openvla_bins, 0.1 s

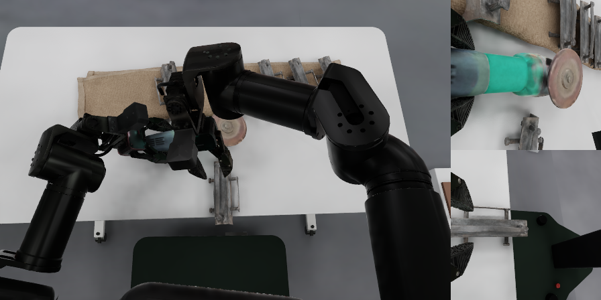R -26 62 785, 24 68 70, -97 11 22, 44. L -136 -20 880, 67 8 74, 22 93 -29, 59. Camera 858, 4 -31 -95

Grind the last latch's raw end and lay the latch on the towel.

129 131 131 128 128 128 121 128 128 128 128 128 128 48
